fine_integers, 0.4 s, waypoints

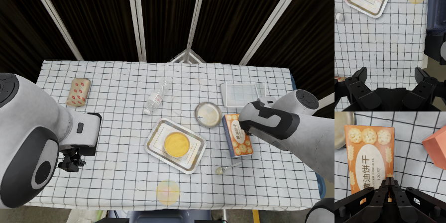R 466 -366 70, -1 5 -100, 15 -99 -5, 1. L 331 241 304, 0 0 -100, -100 0 0, 85. Camera 226 23 843, 39 -3 -92, 3 -100 4
46640,-36590,6989,-30842,-2281,56,145,33068,24105,30439,22160,-22269,-2,8499

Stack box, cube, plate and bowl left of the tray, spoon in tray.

46425,-36796,5983,-30873,-2332,125,0,33067,24105,30437,22160,-22268,-3,8500
